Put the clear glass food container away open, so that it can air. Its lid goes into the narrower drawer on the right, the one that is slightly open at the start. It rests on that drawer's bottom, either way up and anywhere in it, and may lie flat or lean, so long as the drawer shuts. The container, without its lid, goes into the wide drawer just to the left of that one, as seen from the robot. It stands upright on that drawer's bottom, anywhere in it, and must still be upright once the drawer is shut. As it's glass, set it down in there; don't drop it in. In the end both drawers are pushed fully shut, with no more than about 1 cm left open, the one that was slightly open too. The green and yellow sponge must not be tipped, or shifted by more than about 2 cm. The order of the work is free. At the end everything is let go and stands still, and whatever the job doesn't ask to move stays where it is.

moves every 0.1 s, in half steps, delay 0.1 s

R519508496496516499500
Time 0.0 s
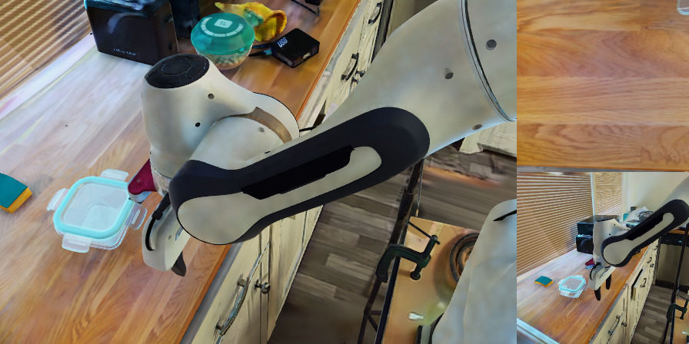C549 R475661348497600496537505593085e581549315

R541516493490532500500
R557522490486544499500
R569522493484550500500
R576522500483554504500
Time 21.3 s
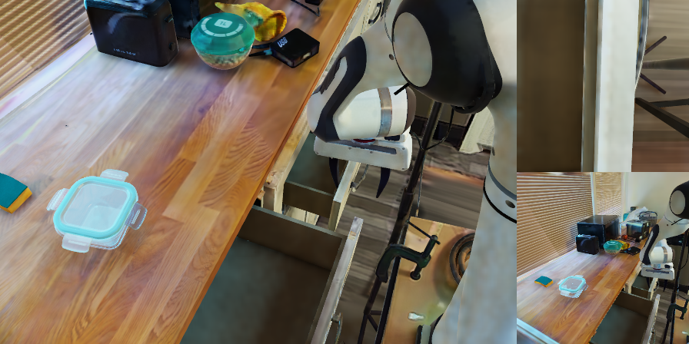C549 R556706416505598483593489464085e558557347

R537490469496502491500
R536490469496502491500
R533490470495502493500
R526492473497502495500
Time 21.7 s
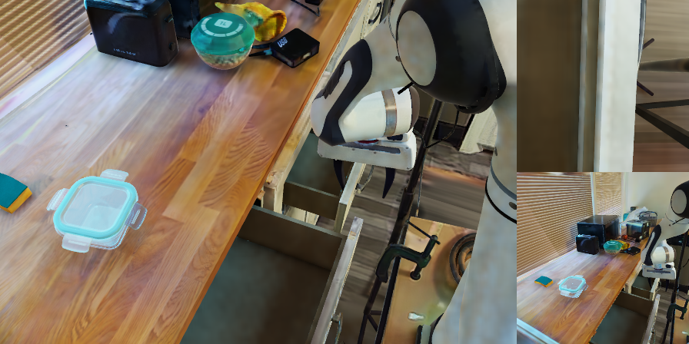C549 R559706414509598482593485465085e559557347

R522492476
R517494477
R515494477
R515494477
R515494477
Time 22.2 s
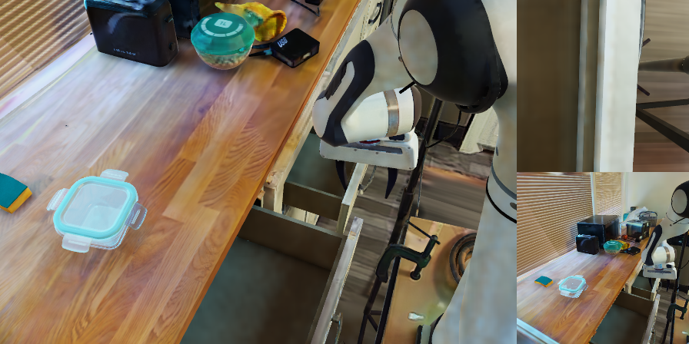C549 R560706414510598482592484465085e559556346

R515494479
R508494481
R501494484
R492496488
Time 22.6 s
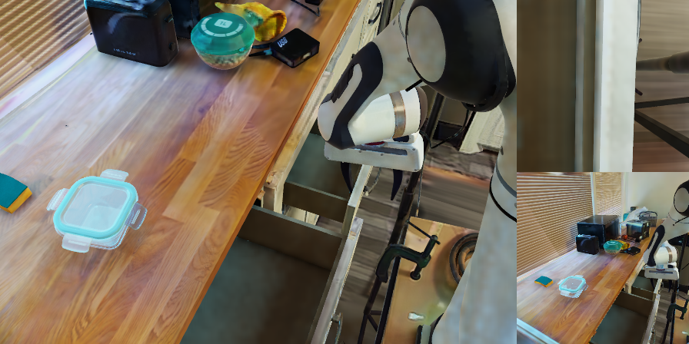C549 R563705412512597481591482464085e561556346

R489496494
R490496500
R493498505
R494498507
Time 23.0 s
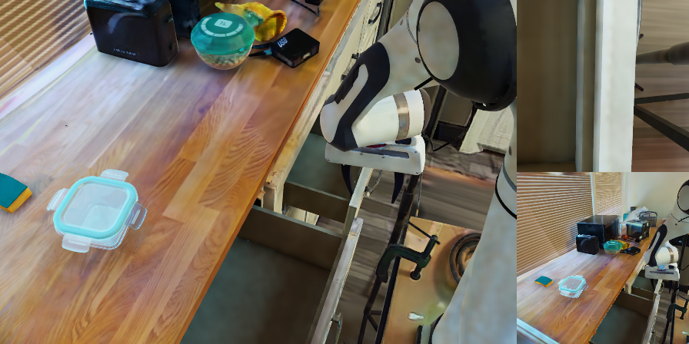C549 R563705410511598481592483464085e563555345

R496498509
R496500509
R498498510
R500498510
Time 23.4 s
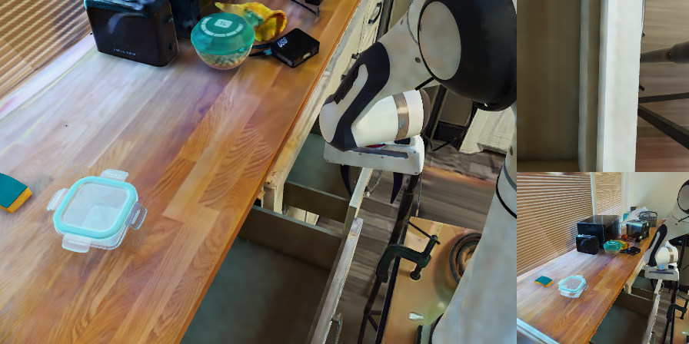C549 R562705410510598481592483465085e563555345

R500500508
R501500504
hold
hold
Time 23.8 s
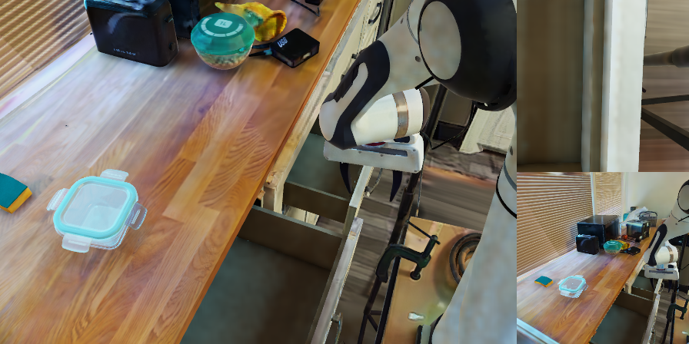C549 R562704411510598481592483464085e564555345

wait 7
R477464511502494502500
R451426520503488507500
R434384520508476512500
R425352514512466521500
R428336503512460527500
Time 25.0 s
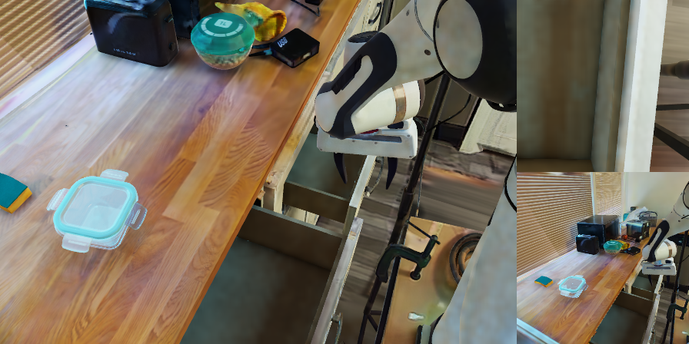C549 R558696415513598483594482472085e569553341

R432332491514458532500
R452378485509470524500
R471428481506480518500
R487472483502488511500
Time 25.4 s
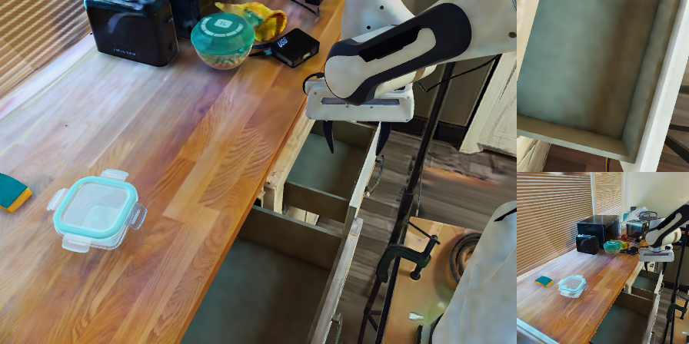C549 R549674417505599491599494488085e588550331

R495500485501492504500
R497510485500492502500
R497510487500494502500
R498506491
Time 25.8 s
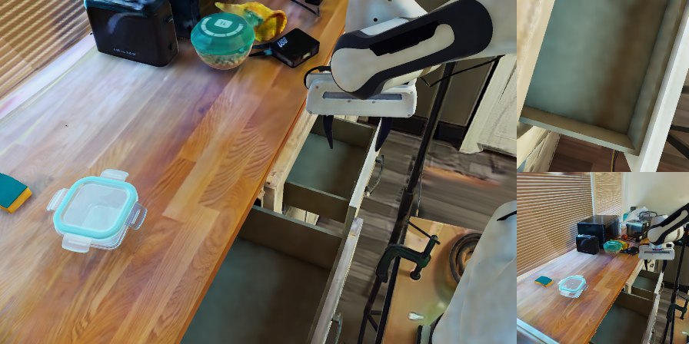C549 R548672416503600491599496490085e593550328

R498502498
R498500502
R498498502
hold
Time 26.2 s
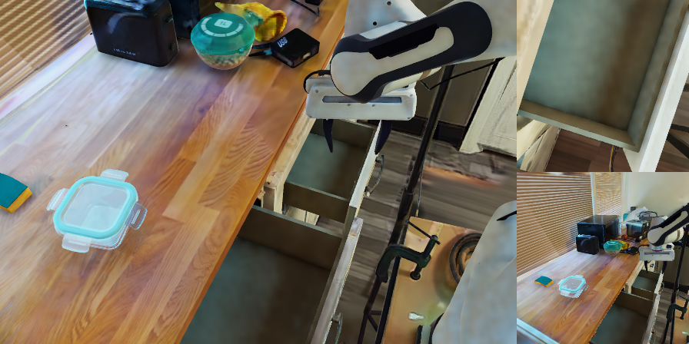C549 R548673415503600491600496492085e593550328

hold
hold
hold
hold
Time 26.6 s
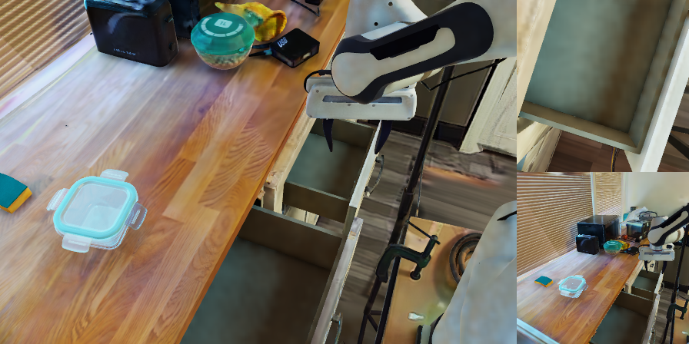C549 R548673415502600491600497492085e593550328

hold
R489496504500494498500e493500503
R457484511502480498500e476498509
R407470521507458497500e451496516
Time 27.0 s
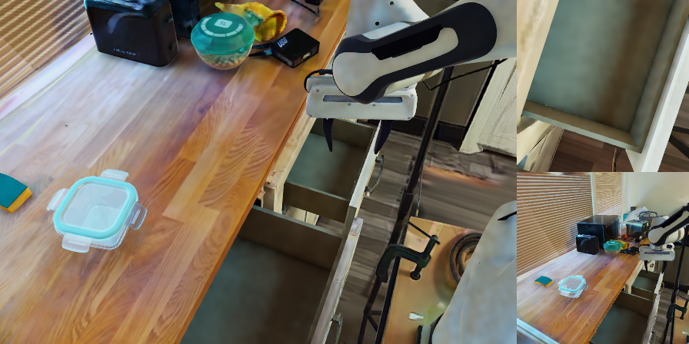C549 R547672415502600492600497494085e594550327

R345452523509434496500e421494524
R282444513509414496500e391494531
R224448486508398493500e358498538
R287476484502424492500e371500539
